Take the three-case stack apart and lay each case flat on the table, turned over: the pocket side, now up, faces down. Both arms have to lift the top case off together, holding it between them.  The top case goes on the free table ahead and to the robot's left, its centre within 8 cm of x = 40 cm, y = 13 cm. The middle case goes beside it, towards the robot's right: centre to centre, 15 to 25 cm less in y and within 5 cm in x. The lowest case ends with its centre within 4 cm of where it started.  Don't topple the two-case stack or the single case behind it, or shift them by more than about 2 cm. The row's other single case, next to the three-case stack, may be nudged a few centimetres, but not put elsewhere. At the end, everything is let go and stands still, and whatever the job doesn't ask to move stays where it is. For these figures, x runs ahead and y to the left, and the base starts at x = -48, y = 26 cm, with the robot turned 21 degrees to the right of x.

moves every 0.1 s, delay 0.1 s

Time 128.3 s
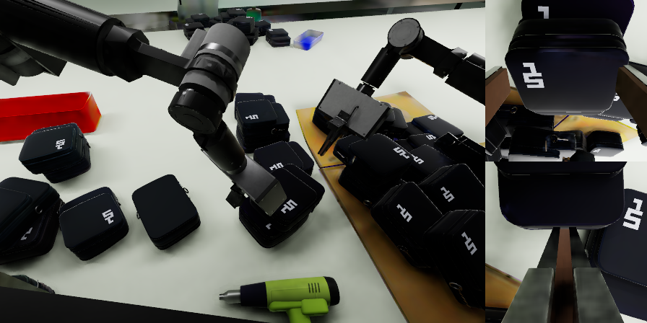C547 R551610356460588475435492576000e639557316 L511607321532591527435500576061e413517333 E506547

R499508499 L501508501501499499500
R499508499 L500509501
R499512500 L501512501
R500515500 L501514500
R500515500 L500514500
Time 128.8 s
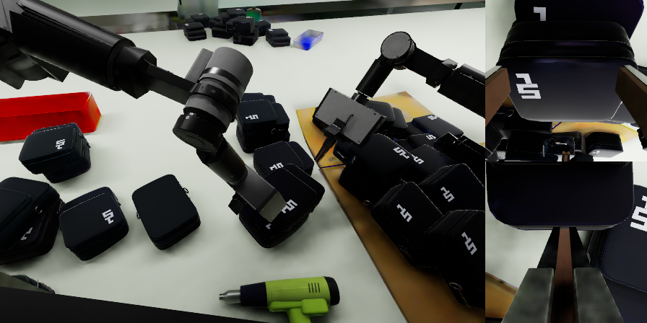C547 R551616356460588474435492575000e639560316 L512613322533590529434500575061e415519334 E506547

R499514500 L500514500
R499508499 L500509500
R500507499 L500508500
R500510500 L500510500
R500510500 L500510500
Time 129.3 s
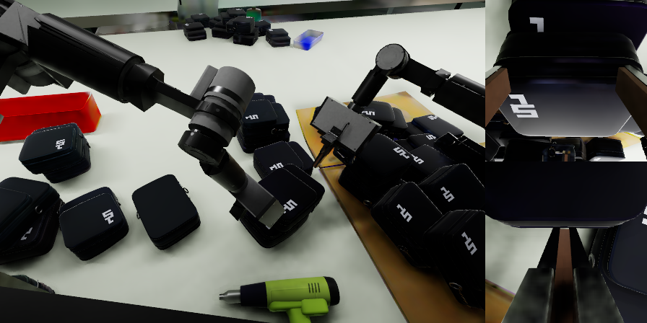C547 R551621356460588474435492575000e639563316 L512618322533590529434500575061e416521334 E506547

R500509500 L500509500
R500508500 L500508499
R500507500 L500508499
R500507500 L499507500
R500506500 L499506500
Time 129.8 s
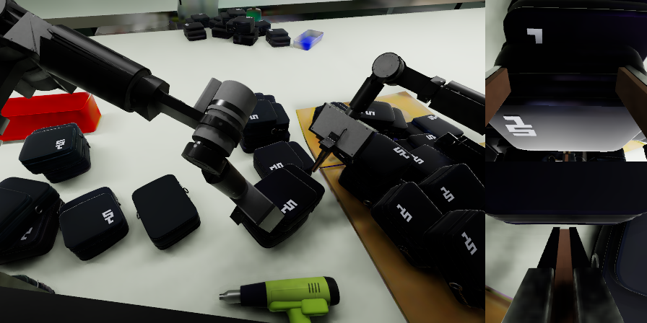C547 R550625356460588474435492575000e639566316 L512622322533590529434500575061e417523335 E506547

R501506500 L500506500
R501504500 L500505500
R500504500 L500504500e500508503
R499504500 L500504500e500509503
R500504500 L501504499
